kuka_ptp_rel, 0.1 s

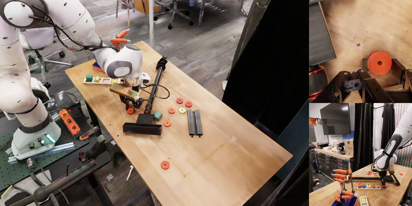R joints -13 11 -2 -143 -12 145 -32, 412 -128 14, -19 -11 -98, -47 88 -1, 36. Camera 82 -814 862, 39 56 -73, 82 -57 0

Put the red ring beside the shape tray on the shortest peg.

PTP_REL {A1 -0.05, A2 -0.48, A3 0.07, A4 -0.04, A5 0.08, A6 -0.45, A7 -0.08}
GRIP(0.0)
